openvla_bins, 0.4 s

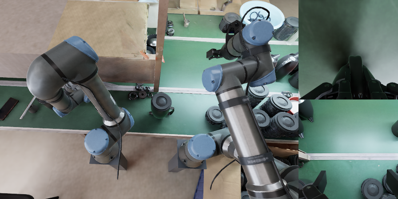R 331 -196 804, 3 0 100, 100 2 -3, 88. L -551 8 1169, -44 47 77, 14 88 -46, 20. Camera 1128, 1 -46 -89

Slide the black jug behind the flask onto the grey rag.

128 128 128 128 128 128 255 142 124 130 128 128 128 0
